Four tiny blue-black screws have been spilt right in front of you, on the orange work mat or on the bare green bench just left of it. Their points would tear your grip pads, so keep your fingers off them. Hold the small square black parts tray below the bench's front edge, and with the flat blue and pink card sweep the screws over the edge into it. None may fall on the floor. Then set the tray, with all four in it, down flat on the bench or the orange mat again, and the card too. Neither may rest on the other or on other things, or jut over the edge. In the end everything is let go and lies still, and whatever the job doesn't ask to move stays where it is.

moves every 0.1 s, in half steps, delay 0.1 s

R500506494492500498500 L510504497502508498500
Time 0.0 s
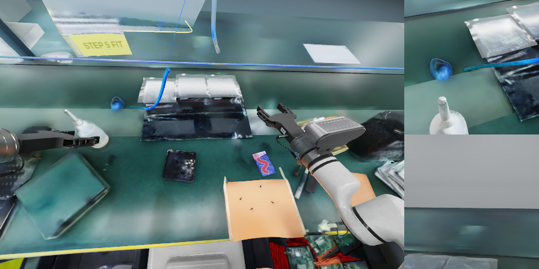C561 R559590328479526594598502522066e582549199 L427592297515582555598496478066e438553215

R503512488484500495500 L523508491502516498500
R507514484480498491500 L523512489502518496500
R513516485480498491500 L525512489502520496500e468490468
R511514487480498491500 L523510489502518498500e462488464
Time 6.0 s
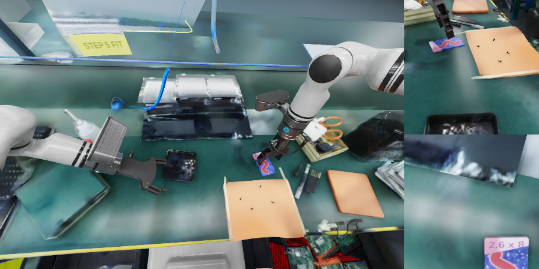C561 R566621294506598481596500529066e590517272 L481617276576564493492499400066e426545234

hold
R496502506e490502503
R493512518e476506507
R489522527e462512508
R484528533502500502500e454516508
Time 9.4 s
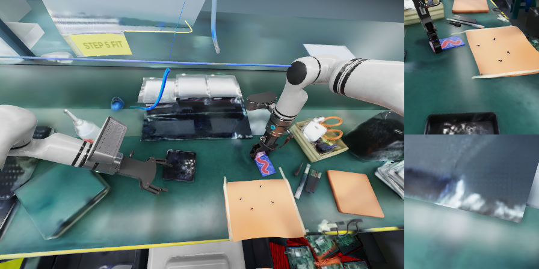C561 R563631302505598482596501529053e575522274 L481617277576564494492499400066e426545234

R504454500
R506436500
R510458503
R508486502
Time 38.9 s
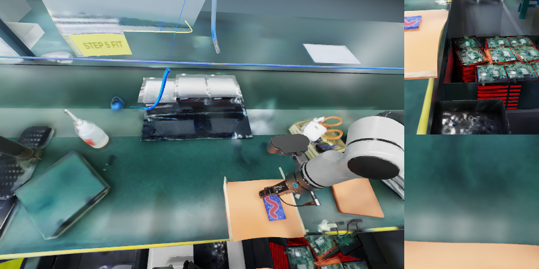C561 R565630267501600495599500512053e607535242 L512644213577564504505501400002e429545191

L466500490
L466502490
L468502490
L471500486
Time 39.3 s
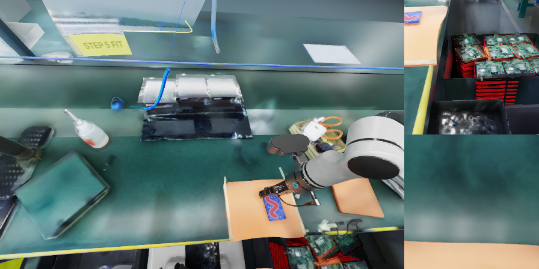C561 R565630267501600495599500512053e607535242 L506644212577564504505501400002e427544189

L471500484
L471502482
L471500484
L473500485
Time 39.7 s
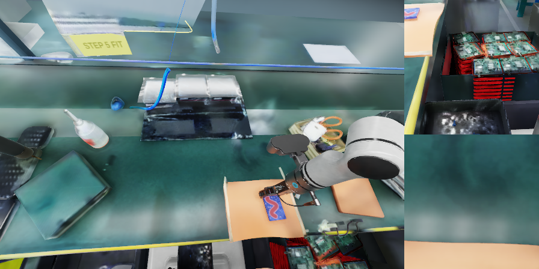C561 R565630267501600495599500512053e607535242 L501645209577564504505501400002e425543188

L473500483
L473498483
L473498483
L471498482
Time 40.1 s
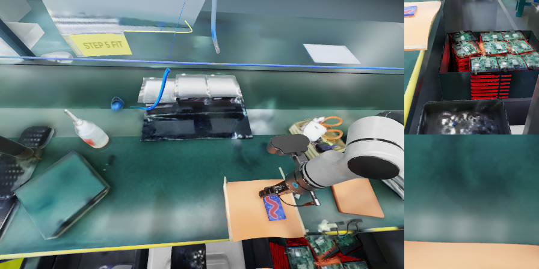C561 R565630267501600495599500512053e607535242 L495644206577564504505501400002e424541186

L477498483
L477478487
L477458489
L475450489
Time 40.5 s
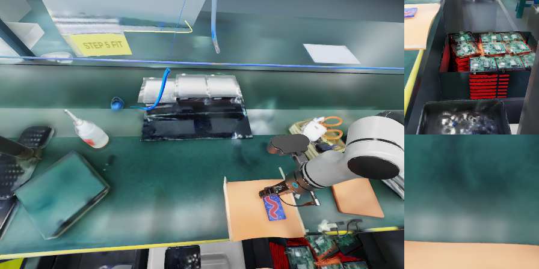C561 R565630267501600495599500512053e607535242 L492641204577563504505500400002e421538184

L475450489
L478448493e476454469
L478448491e480454469
L482450507
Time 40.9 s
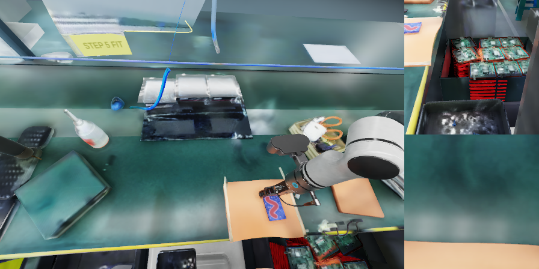C561 R565630267501600495599500512053e607535242 L488628204577563504505500400002e414529179

L481456525
L486478533
L490498530
L496502530
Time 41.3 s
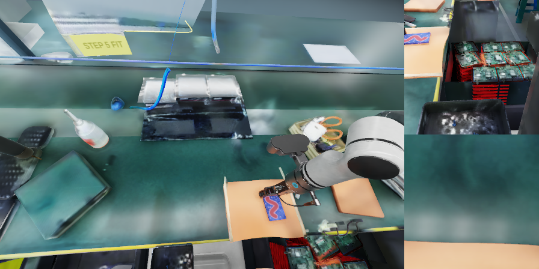C561 R565630267501600495599500512053e607535242 L486623209577564504505499400002e410525180

L498500530
L498502530
L499502522
L499502524
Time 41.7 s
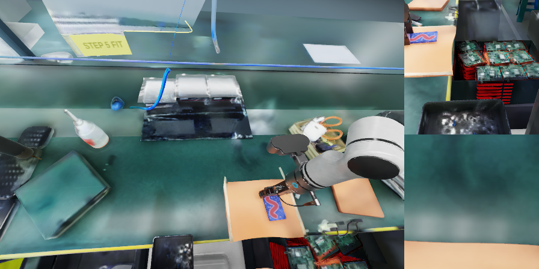C561 R565630267501600495599500512053e607535242 L486623214577564504505500400002e409527184

L499502526
L500502532
L500502532
L500502532
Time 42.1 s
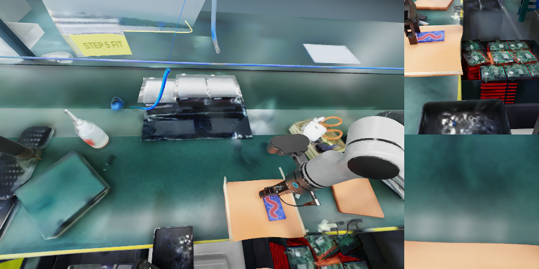C561 R565630267500600495599500512053e607535242 L486623219577564504505500400002e408528187

L501500520
L501500522e504508506
L501502526e503512510
L502502530
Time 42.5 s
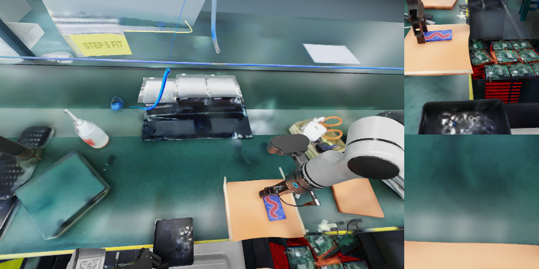C561 R565630267500600495599500512053e607535242 L486624225577564504505500400002e408530190

L501500528
L501500528
L501500522
L501500520
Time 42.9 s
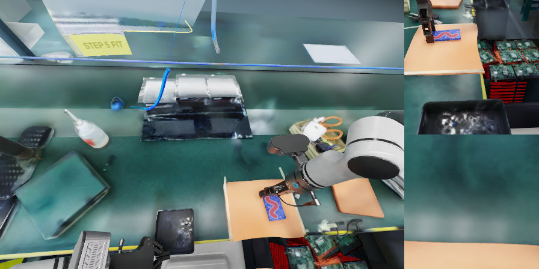C561 R565630267500600495599500512053e607535242 L486624229577564504505500400002e408532193

L501502520
L501502520
L501500518
L501500516
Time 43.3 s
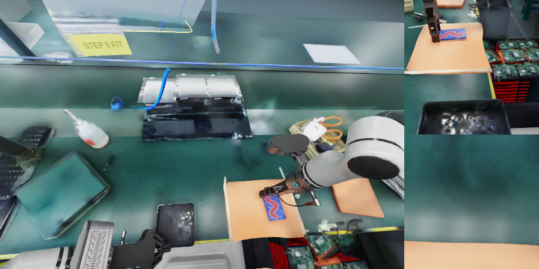C561 R565630267500600495599500512053e607535242 L486625233577564504505500400002e408533196

L501500514
L501500514
L501500512
L501500512
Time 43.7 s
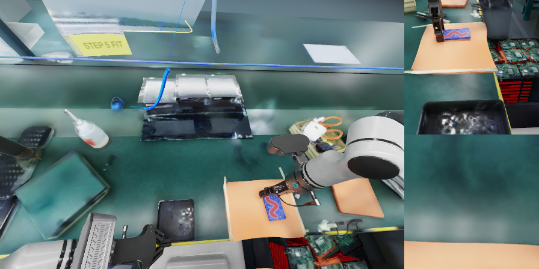C561 R565630267500600495599500512053e607535242 L486625236577564504505500400002e408534199

L501500510
L501498510
L500498506
L500502506
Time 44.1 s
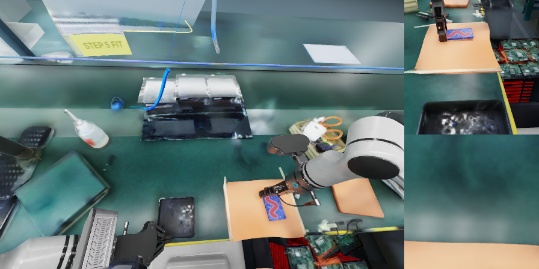C561 R565630267500600495599500512053e607535242 L487625237577564504505500400002e408534200

L500504504
L502504506
L502506506
L502506506
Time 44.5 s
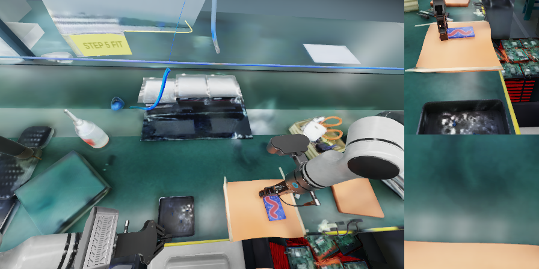C561 R565630267500600495599500512053e607535242 L486626238577564504505500400002e408535201

L502504506
L502504506
L502504506
L502502504
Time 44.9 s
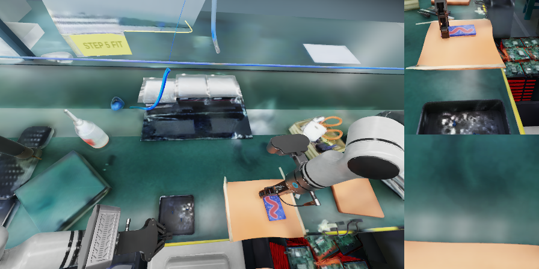C561 R565630267500600495599500512053e607535242 L486628239577564504505500400002e409536202

hold
hold
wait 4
R500502500 L500502500
R500504500 L500504500
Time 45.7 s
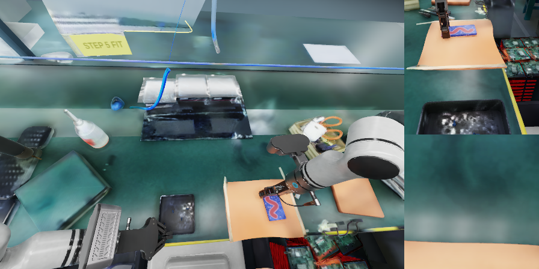C561 R565630267500600495599500512053e607535242 L487628239577564504505500400002e409536202

R500504498500500500514 L500502500500500500514
R500504498500500500513 L502500500500500500510
R500502500500500500511 L500500500500500500507
hold
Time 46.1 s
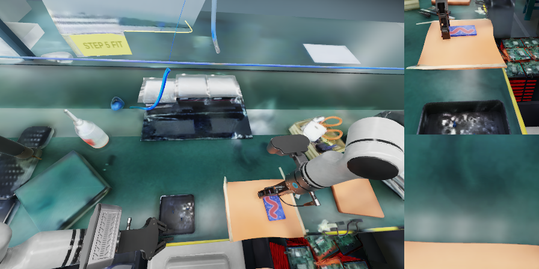C561 R565630267501600495599500512063e607535242 L487628239577564504505500400011e409537202

hold
hold
hold
R498482500 L492480500500500500539
R498464502 L484456499500500500539
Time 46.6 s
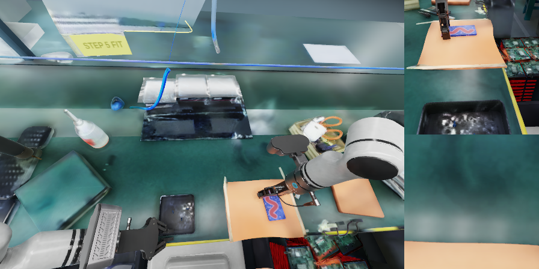C561 R565630267500600495599500512065e607534242 L487627240577564504505500400018e408535202

R518432507 L456434498500500502540
R536408508 L432420494500500504522
R530442506 L450454493500500504511
R516482501 L478492491e495488488
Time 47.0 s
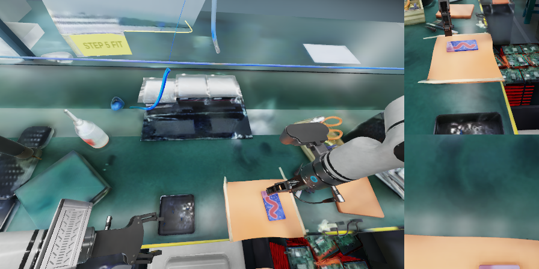C561 R568616268500600495599500512065e611529244 L478613240576564504505501400064e402527199

R504498496 L496500494
hold
hold
hold
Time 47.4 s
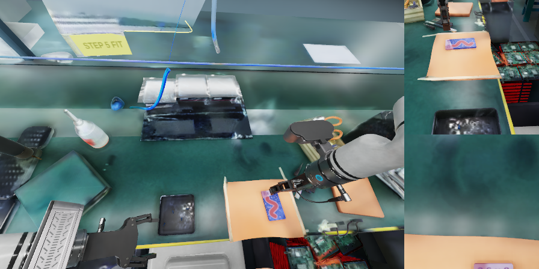C561 R568615268500600495599500512065e612528244 L478613239576565504505501400065e401525198

hold
hold
hold
hold
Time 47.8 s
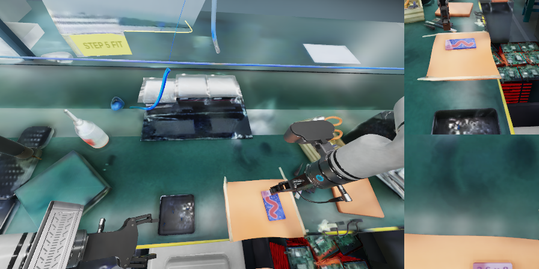C561 R568615268500600495599500512065e612528244 L478613239576564504505500400065e401525198

hold
hold
hold
hold
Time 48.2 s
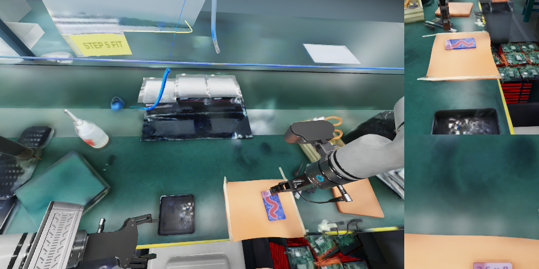C561 R568615268500600495599500512065e612528244 L478613239576564504505500400065e401525198

hold
hold
hold
hold
